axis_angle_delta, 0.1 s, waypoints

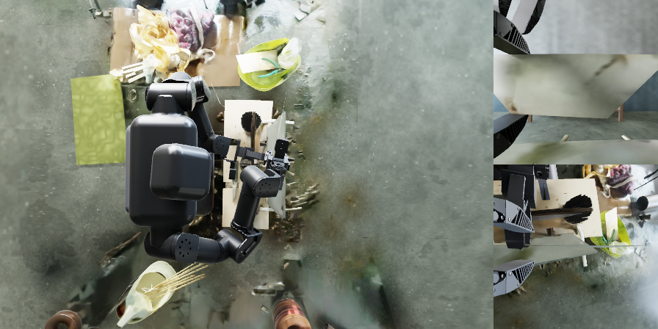R 375 68 252, 7 37 -93, 98 -17 0, 40. L 379 49 165, 98 -20 -1, -1 0 -100, 79. Camera 213 11 1996, 2 1 -100, 100 1 2

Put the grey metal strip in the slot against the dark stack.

right position: 0.3 1.2 -0.6; rotation: 0.32 0.93 -0.19 0.3; gripper: 4.0
left position: 0.0 0.0 0.0; rotation: 0.50 0.86 0.14 0.5; gripper: 6.6
